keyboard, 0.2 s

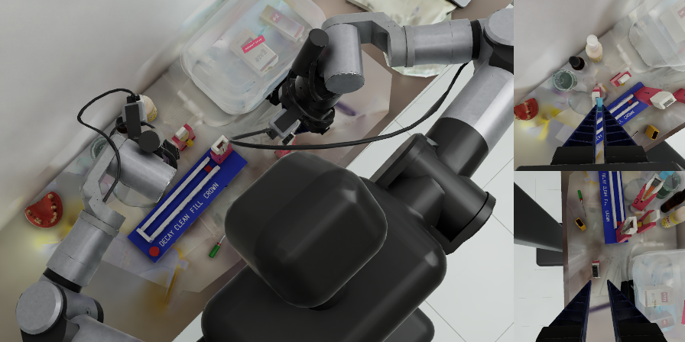R 70 1282 343, -29 92 -25, -70 -2 72, 31. L -218 1297 287, -7 94 33, 98 0 18, 12. Camera 1439, 0 98 19, 100 0 0

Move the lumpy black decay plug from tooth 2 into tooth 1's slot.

R> d5 r1 q1 l1 L> x12
